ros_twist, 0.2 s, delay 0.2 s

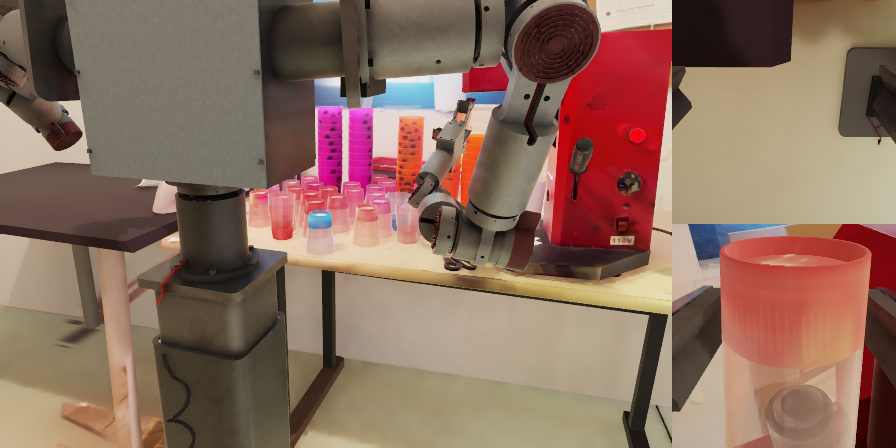R 623 -292 325, 93 -14 35, -36 -9 93, 60. L 308 471 184, -3 1 -100, 0 -100 -1, 82. Camera -682 -428 456, 89 33 -30, 34 -94 -1

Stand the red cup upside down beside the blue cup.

right_twist: {linear: {x: 0.003, y: 0.005, z: 0.002}, angular: {x: 0.00, y: 0.00, z: 0.00}}
right_gripper: {position: 0.054}
left_twist: {linear: {x: 0.000, y: 0.000, z: 0.000}, angular: {x: 0.00, y: 0.00, z: 0.00}}
left_gripper: {position: 0.082}
